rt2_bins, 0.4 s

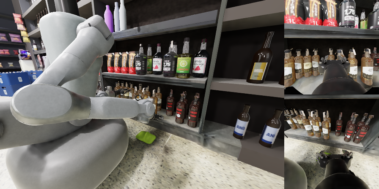R 300 -342 127, 78 20 -59, 27 -96 3, 97. L 508 78 240, 99 -15 3, -15 -99 1, 48. Camera -320 -655 517, 79 54 -29, 56 -83 0

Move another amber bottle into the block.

0 128 128 128 128 128 128 0 128 118 128 128 128 128 127
